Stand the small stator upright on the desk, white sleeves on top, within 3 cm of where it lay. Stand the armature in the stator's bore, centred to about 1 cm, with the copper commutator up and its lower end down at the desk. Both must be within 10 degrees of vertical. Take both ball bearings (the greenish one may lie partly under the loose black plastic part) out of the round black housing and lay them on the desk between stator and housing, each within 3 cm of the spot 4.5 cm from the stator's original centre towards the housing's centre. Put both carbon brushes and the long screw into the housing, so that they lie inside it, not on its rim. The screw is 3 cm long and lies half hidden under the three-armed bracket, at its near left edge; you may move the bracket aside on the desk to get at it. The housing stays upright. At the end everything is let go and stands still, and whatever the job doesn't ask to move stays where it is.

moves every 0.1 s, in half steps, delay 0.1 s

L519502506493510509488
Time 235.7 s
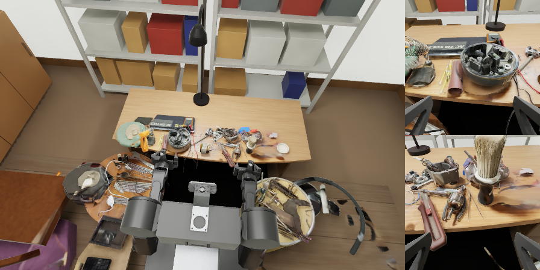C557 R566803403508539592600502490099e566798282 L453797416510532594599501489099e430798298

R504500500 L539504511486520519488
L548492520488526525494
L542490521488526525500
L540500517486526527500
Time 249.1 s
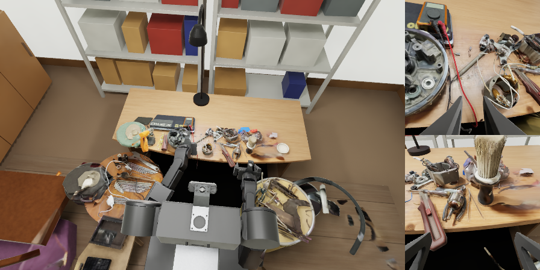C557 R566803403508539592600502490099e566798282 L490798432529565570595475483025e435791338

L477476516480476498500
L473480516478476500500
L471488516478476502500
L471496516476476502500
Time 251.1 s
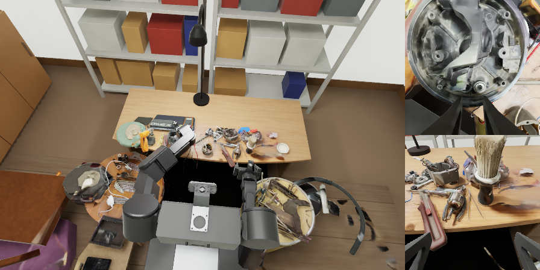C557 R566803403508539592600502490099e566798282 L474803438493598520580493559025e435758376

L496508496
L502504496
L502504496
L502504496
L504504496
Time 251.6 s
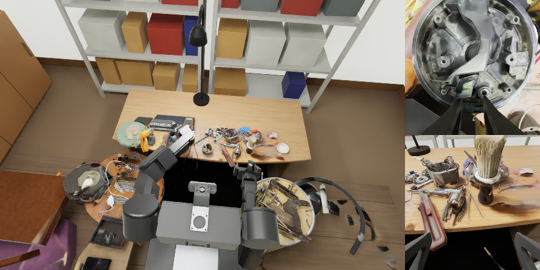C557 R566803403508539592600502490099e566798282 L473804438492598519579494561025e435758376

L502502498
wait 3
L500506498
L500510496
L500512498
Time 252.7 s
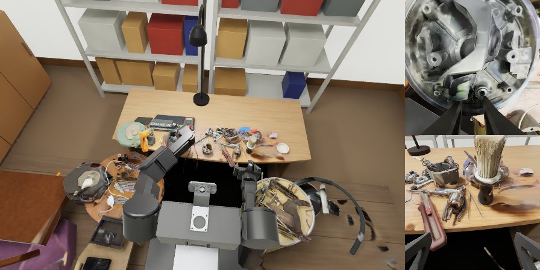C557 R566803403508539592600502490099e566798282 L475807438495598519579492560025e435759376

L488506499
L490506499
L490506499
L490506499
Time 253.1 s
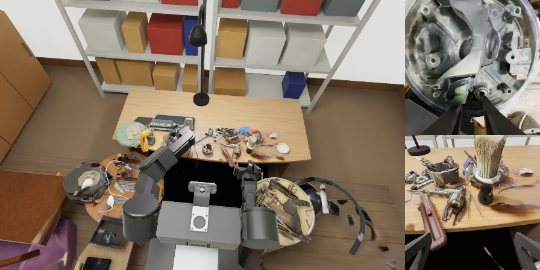C557 R566803403508539592600502490099e566798282 L475807438495598519579492560025e435758376

L490506497
L490506497
L492506497
L492506497
L492504499
L492504499
L494504497
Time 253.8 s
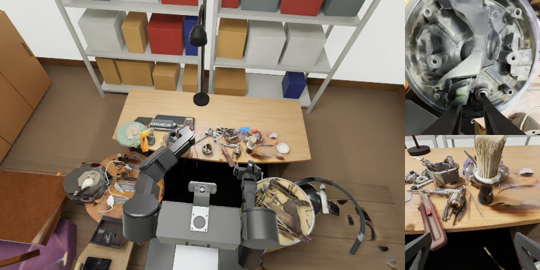C557 R566803403508539592600502490099e566798282 L474807438494598520579493560025e435759376

L498504496
L500504498
L502504498
L502504496
L502504496
L500504498
L500504498
L502504498
L502504498
L502504498
L502498500
L502490502
L504484504498504502492
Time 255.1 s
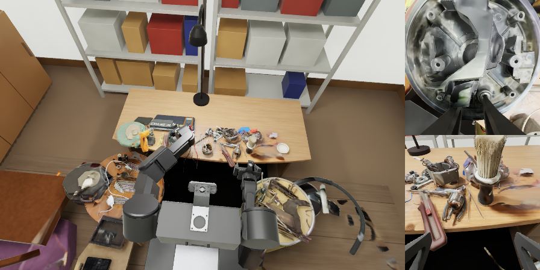C557 R566803403508539592600502490099e566798282 L473807438493598519579494560025e435758376

L507480507498506502492
L517474515496516504500
L528468518495526508500e511440537
L522474526497522508507e515440537
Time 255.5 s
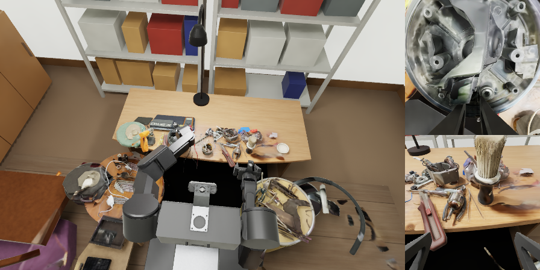C557 R566803403508539592600502490099e566798282 L474807437492599515584499554017e434755377

L509476535501516508507
L508484529498508504500
L510486525500506502500
L516490521502506500500
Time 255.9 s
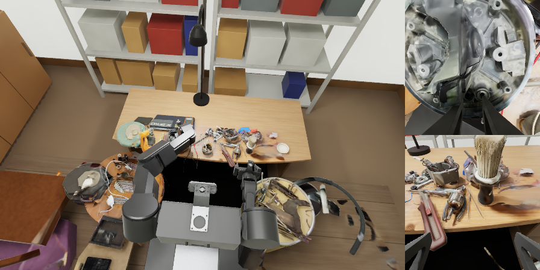C557 R566803403508539592600502490099e566798282 L474807440487598513590506544023e435749381

L515492515
L515494511e511478513
L515494509e511478511
L508492505
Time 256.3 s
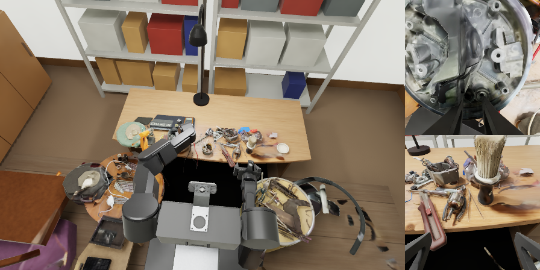C557 R566803403508539592600502490099e566798282 L475807442488598515590504543023e436748382

L508494505
L508494505
L508494505
L508494505
L508494503
L508494503
L508494505
L508494503
L508494503
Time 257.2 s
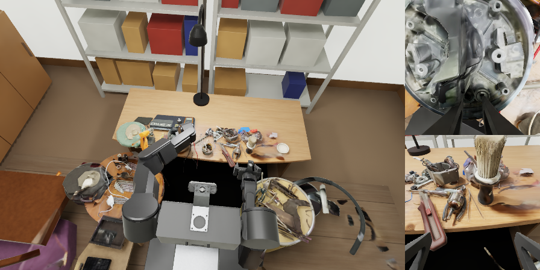C557 R566803403508539592600502490099e566798282 L475807442488598514590505543023e436747383

L508494503
L508494503
L508494501
L508494501
L508494501
L506496501
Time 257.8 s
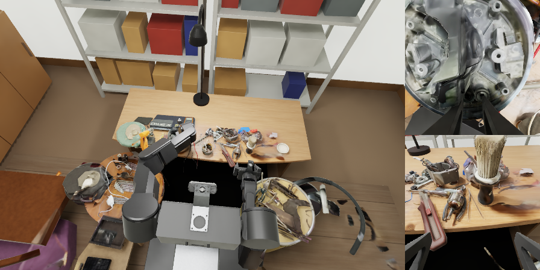C557 R566803403508539592600502490099e566798282 L475807442487598514590505543023e437746383

L504498500
hold
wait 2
L500490502
L500484502
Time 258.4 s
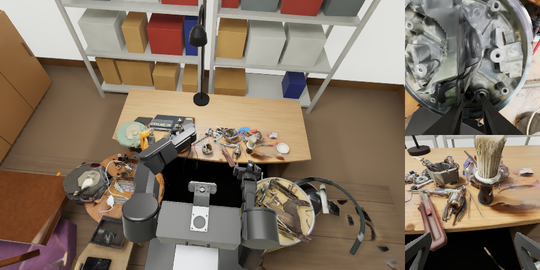C557 R566803403508539592600502490099e566798282 L476807442488598514590505543023e437746383

L498480504500500500495
L499474508502500500495
L501470510502500500494
L505470508502500500494e497466514
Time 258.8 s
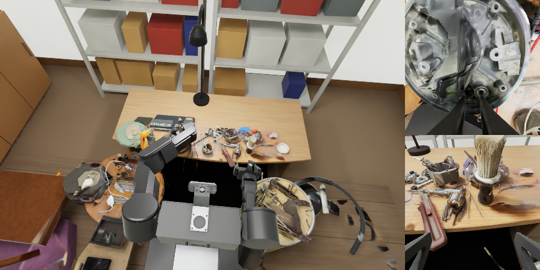C557 R566803403508539592600502490099e566798282 L476804442488598512590506543017e437744384

L505476510504510498494e489470511
L497478516506524500495
L489488517504528498495
L479494518504530496495
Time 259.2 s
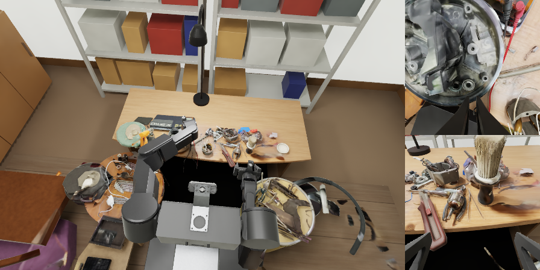C557 R566803403508539592600502490099e566798282 L480802443491599515595504532006e437741385

L481500514504526496500
L485504509504522496500
L488510503502512496500
L488514499e488496499
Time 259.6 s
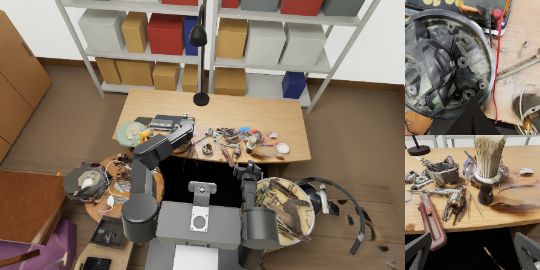C557 R566803403508539592600502490099e566798282 L479802446497598518599501513000e432740385

L488520495e492498499
L478512502
L480508504
L480510504
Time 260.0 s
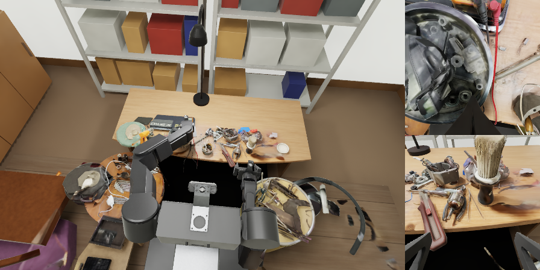C557 R566803403508539592600502490099e566798282 L481804445499598518599499511000e432740384

L482510503
L482510501
L482510499
L480510500
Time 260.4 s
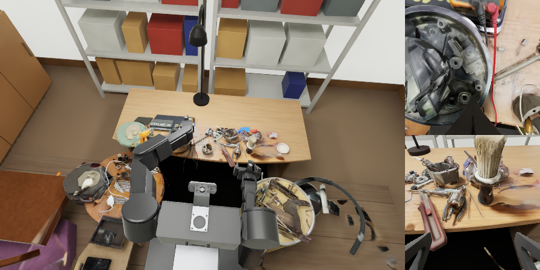C557 R566803403508539592600502490099e566798282 L481804446499598519599499510000e432740384

L482510499
L482508501
L484502503
L490500503
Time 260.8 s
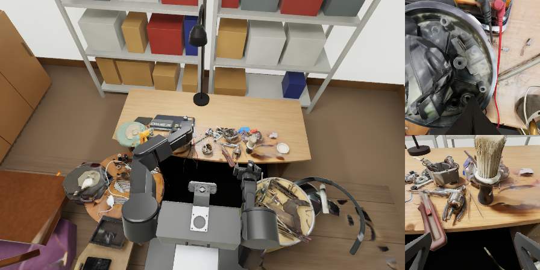C557 R566803403508539592600502490099e566798282 L479805445498598518599500511000e432741384

hold
hold
hold
L500504500
L498508500
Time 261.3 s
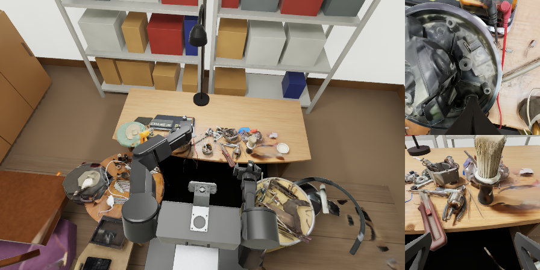C557 R566803403508539592600502490099e566798282 L478806446498598519599500512000e431741384

L498512498
L498514496
L500508498
L502504498
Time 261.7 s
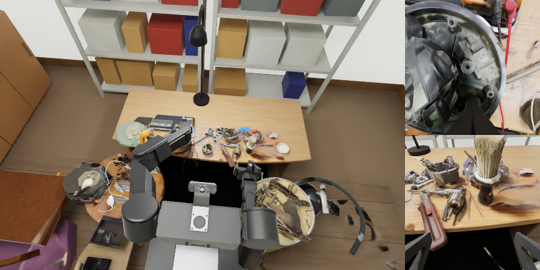C557 R566803403508539592600502490099e566798282 L478807446498598519599500512000e431742384

L502500504
L503500508
L501500510
L499500510
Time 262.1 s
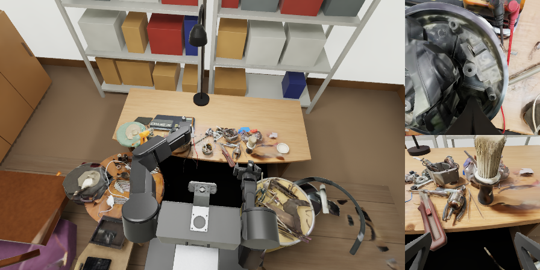C557 R566803403508539592600502490099e566798282 L477808446498598519599500512000e431742384

L501496510
L505494510
L507490507
L506486505
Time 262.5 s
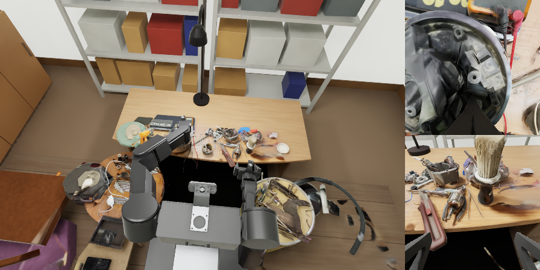C557 R566803403508539592600502490099e566798282 L476808448497598519599500513000e431741384

L508480503498502500524
L508474503496504498524
L508476505494510499516
L508484505494514499500
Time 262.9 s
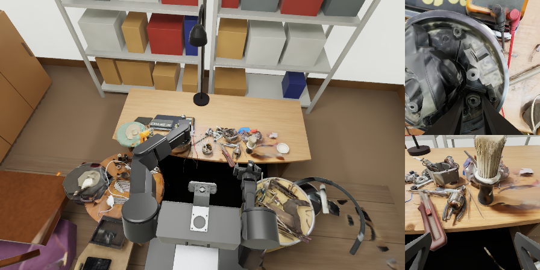C557 R566803403508539592600502490099e566798282 L477806447499599515599500510023e431740384

L502496504496508500500
L500502504
L502498504
L504496502
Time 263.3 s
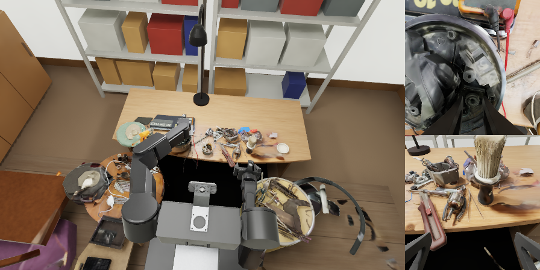C557 R566803403508539592600502490099e566798282 L476806448499599513600500506024e432739385

L506496501
L508494499
L508494499
L506494501
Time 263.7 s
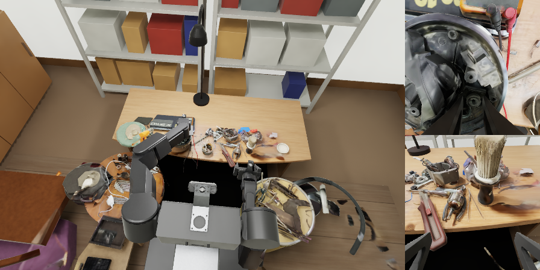C557 R566803403508539592600502490099e566798282 L476806448499599512600500506024e432739385

L506494503
L506494501
L504496500
L504498500
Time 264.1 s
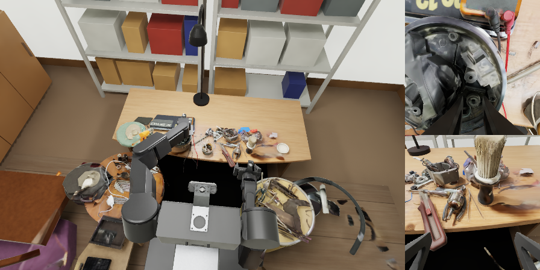C557 R566803403508539592600502490099e566798282 L476806448499599513600500506024e432738385

L506500500
L504500500
L504500500
hold
hold
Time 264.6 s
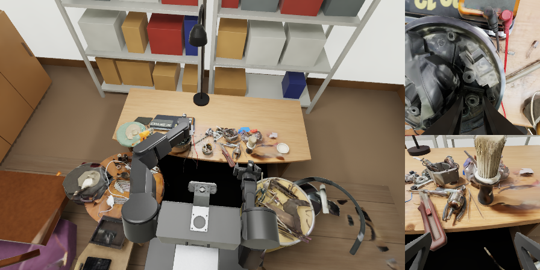C557 R566803403508539592600502490099e566798282 L477806448499599513600500506024e432738385

L502502498502504504500
L502504496503506508500
L500508498502506506500
L502508500504504504500
L500510500
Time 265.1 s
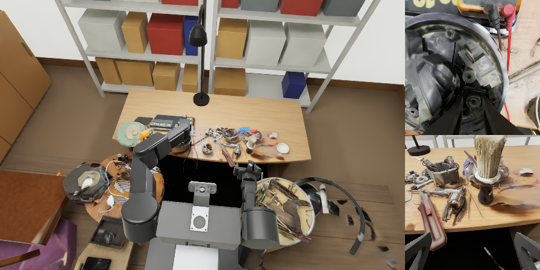C557 R566803403508539592600502490099e566798282 L476807448497599514600503504024e432738385

L500514498
L500510498
L500508496
L498508496
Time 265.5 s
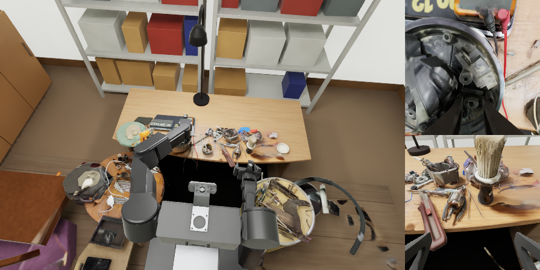C557 R566803403508539592600502490099e566798282 L477806448497599515600503503024e433738385

L496508496
L496508496
L496510496
L498508496
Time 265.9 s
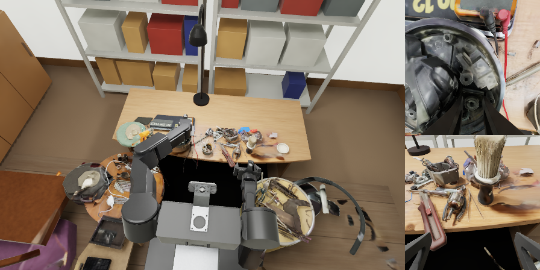C557 R566803403508539592600502490099e566798282 L477807448496599515600503503024e433738385

L498504498
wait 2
L500504500
L500506500
L500506500
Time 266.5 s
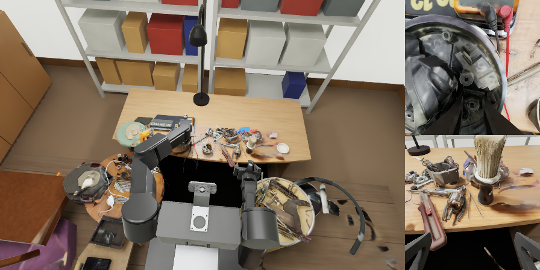C557 R566803403508539592600502490099e566798282 L477808448496599515600503503024e433739385

hold
L500502500498500500495
L500500500498500500495
L500500502500498500494
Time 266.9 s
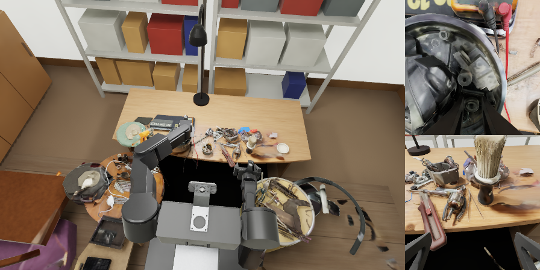C557 R566803403508539592600502490099e566798282 L477808448497599515600503502020e433739385

L500500502500498500494
L500500500500500500495
L500500500500500500494
L500500500500500500507
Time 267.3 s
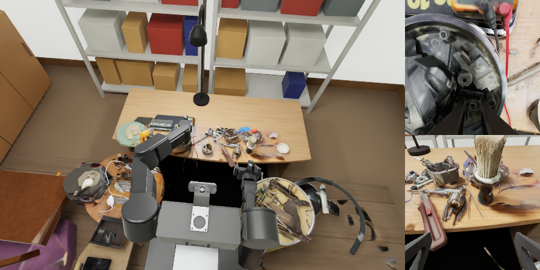C557 R566803403508539592600502490099e566798282 L477808448496599515600503502017e433739385

hold
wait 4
L500498504
L501496510
L501494512
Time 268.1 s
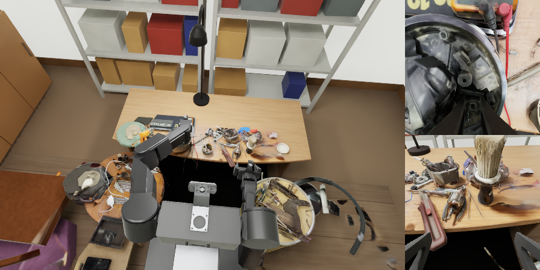C557 R566803403508539592600502490099e566798282 L477808448496599515600503502017e433739385

L499490512
L497482508
L496478504
L499468506
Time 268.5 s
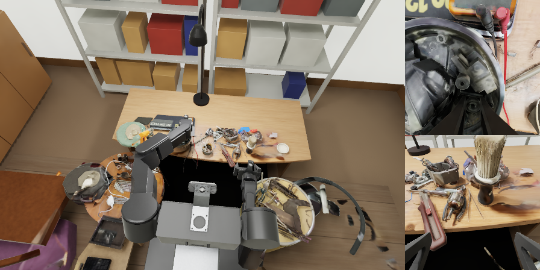C557 R566803403508539592600502490099e566798282 L477808449496599513600504502017e434738386

L499462508
L499452508
L499446506
L499436506504518500500
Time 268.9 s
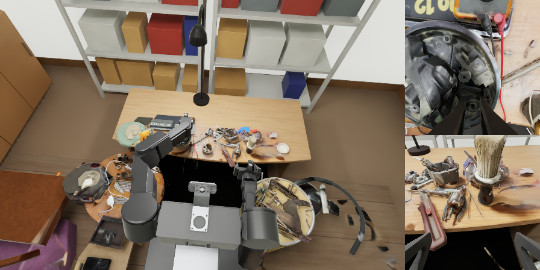C557 R566803403508539592600502490099e566798282 L478803449496599512600503504017e434736386

L502428506504534500500e465440509
L514454501504538500500e477452508
L528482496506538501500
L547520484502538502500
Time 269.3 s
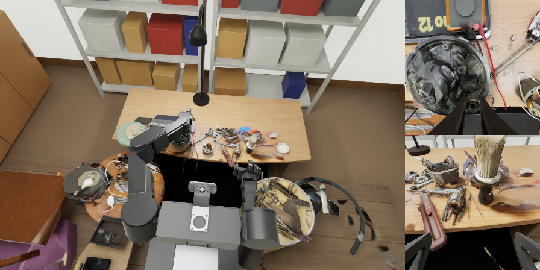C557 R566803403508539592600502490099e566798282 L480794450499599514599503483017e431729388

L558540475500540500500
L543532480500524500500
L535534481498522502500
L537540487500530502500
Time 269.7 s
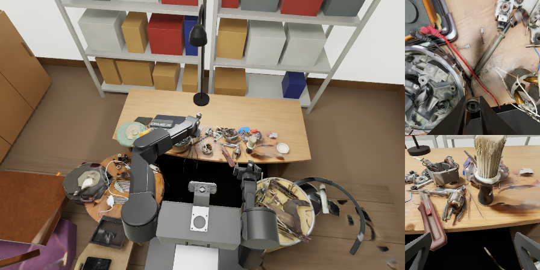C557 R566803403508539592600502490099e566798282 L490799446504599515591503460017e434730388

L523536492500518502500
L527544486498520502500
L523544492500526500500
L513540493498518502500
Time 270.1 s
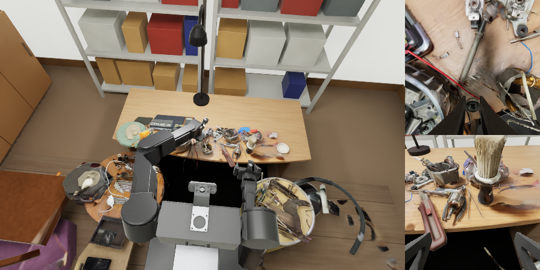C557 R566803403508539592600502490099e566798282 L497806445507599515582503443017e439733388

L502540496498514504500
L498536502500514502500
L492536501500510502500
L492532499500508502500
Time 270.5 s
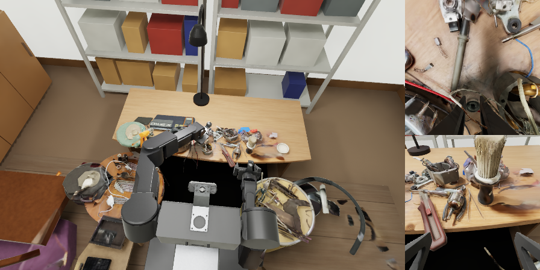C557 R566803403508539592600502490099e566798282 L500812444508599514575503434017e443735388

L494526499498508502500
L496520500
L496518502
L496520498
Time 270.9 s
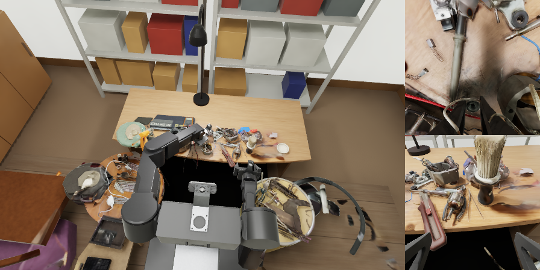C557 R566803403508539592600502490099e566798282 L499816444508599513572503430017e445736388

L496522498
L498518496500502502500
L496512496
L498506496
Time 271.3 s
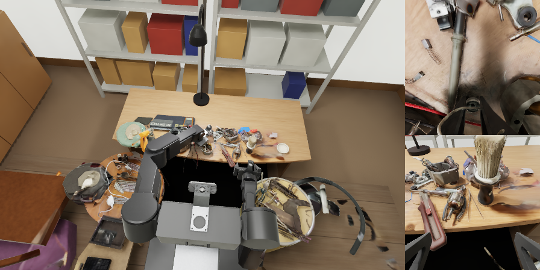C557 R566803403508539592600502490099e566798282 L499819445508599513572504430017e447737387

L498504498500502500514
L498504498500502500508
L496504498
L496504498
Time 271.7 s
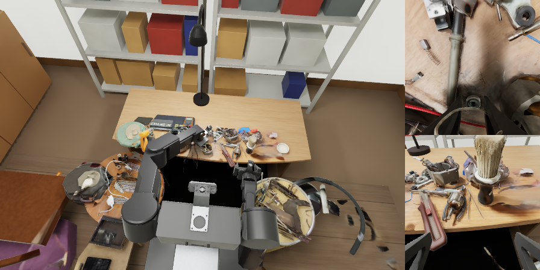C557 R566803403508539592600502490099e566798282 L500819444508599513571504430026e447737387

L496504498
L496502498
hold
hold
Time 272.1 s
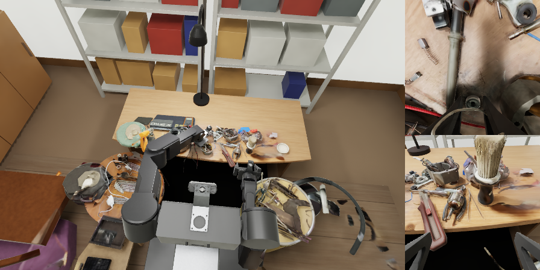C557 R566803403508539592600502490099e566798282 L499820444508599513571504430025e447737387

hold
hold
hold
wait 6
L494480504500496500500
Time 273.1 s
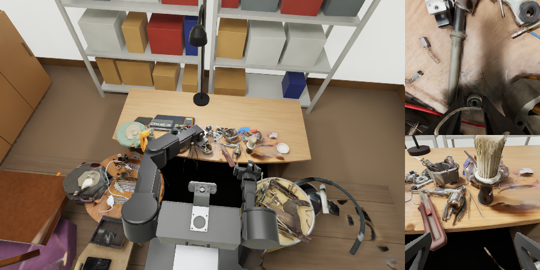C557 R566803403508539592600502490099e566798282 L499820444507599513571504430025e446737387

L489460509500494500500
L493438511502480498500
L501420516506468498500
L517420509506470496500
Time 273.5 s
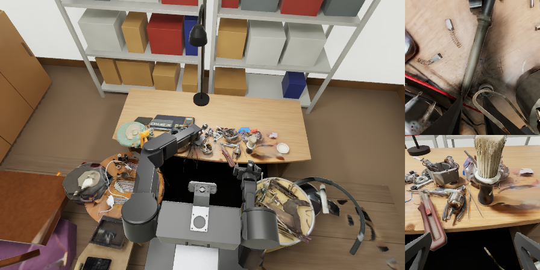C557 R566803403508539592600502490099e566798282 L493816445501599514580507441025e443736387

L518434501504470496500
L510452495504468496500
L500460496504466496500
L496464496504468496500
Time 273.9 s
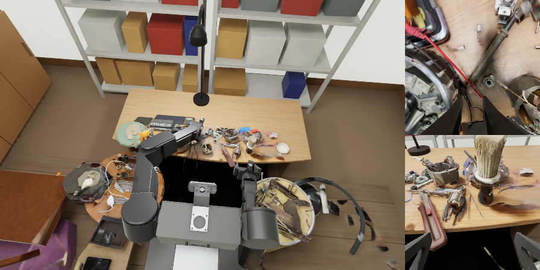C557 R566803403508539592600502490099e566798282 L491807446496599517593510465025e440734388

L498470496504468498500
L498474494504466498500
L499478492504466498500
L501480490504468498500
